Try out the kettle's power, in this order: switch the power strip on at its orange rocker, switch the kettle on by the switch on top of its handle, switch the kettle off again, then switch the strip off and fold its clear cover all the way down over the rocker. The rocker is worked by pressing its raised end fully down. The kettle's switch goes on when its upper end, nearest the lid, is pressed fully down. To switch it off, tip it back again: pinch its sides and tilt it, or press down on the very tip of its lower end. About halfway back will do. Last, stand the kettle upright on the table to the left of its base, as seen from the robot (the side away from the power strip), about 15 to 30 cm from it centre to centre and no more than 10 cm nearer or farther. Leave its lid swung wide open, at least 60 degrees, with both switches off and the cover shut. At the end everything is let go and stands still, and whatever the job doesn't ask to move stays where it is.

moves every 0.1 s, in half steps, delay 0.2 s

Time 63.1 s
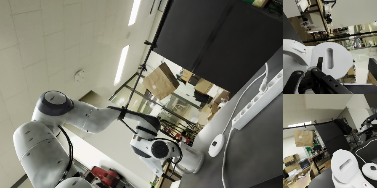C490 R518523516507511599521403510081e481410407

R488502471
R489504474
R489504474
R490502475
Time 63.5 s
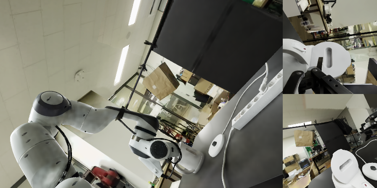C490 R517523515507512599520403510081e480409406

R494500481
R498498490
hold
hold
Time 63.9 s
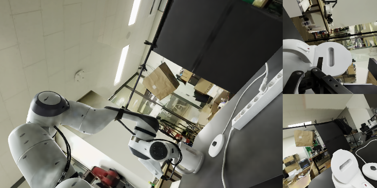C490 R516523511507512599520403511081e479408405

hold
R500502504
R500502504
R500502504
R500502504
R500502504
R501502503
R501502503
R501502503
R504504502
R504504502
R504504502
R504504502
R504504502
R504504502
R504504502
R504502502
hold
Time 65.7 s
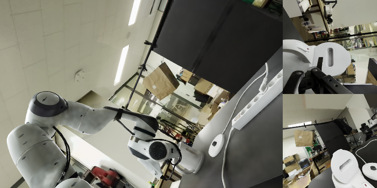C490 R516523511507512599520403511081e478408404

hold
hold
hold
hold
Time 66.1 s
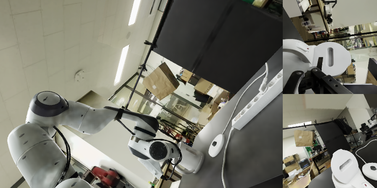C490 R516523512507512599520403510081e479408404

done
